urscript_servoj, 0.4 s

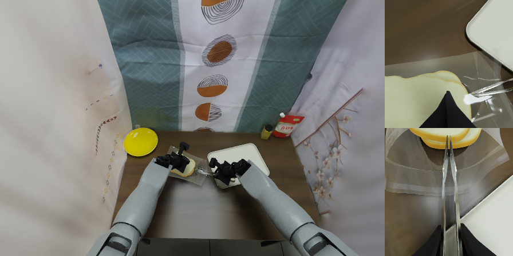R joints -15 -15 33 57 16 -16 42, 547 -71 54, 22 50 -84, 91 -41 0, 20. L joints 14 10 -22 -54 1 20 29, 616 80 83, 46 -51 -73, -62 -77 15, 0. Torso joints -30. Base. Camera 159 59 1003, 59 -1 -81, -1 -100 1
servoj([-0.2542, -0.2673, 0.5800, 0.9911, 0.2815, -0.2707, 0.7367]) # right
rq_move(197) # right
servoj([0.2424, 0.1711, -0.3780, -0.9499, 0.0119, 0.3577, 0.5138]) # left
rq_move(255) # left
set_torso([-0.030])
set_base([0.000, 0.000, 0.0000])

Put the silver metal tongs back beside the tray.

servoj([-0.2096, -0.3306, 0.5603, 1.0886, 0.2706, -0.2796, 0.7650]) # right
rq_move(215) # right
set_base([0.000, 0.000, 0.0006])
